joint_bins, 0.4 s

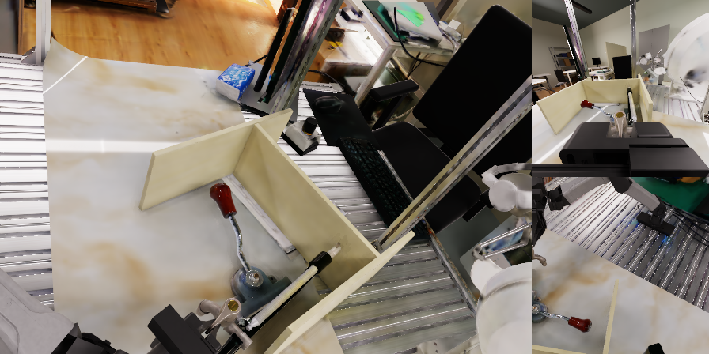R joints -42 144 115 23 -74 -1, 547 -279 152, 85 52 -3, 52 -85 -10, 5. Camera 325 -509 765, 45 57 -68, 89 -30 34

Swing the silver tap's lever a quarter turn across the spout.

128 128 126 133 131 132 0
